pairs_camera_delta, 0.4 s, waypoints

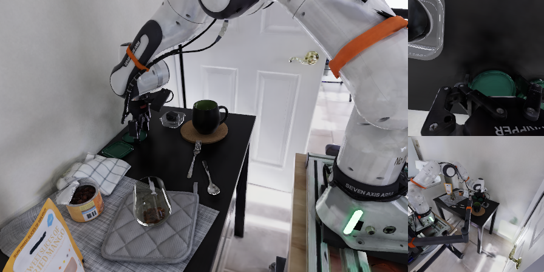R -236 2 1005, -3 83 55, -16 54 -83, 84. Camera 541, -4 -84 -54

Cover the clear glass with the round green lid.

position x=-1 y=+3 z=+0 rotation rx=-0.2 ry=-0.1 rz=+0.2
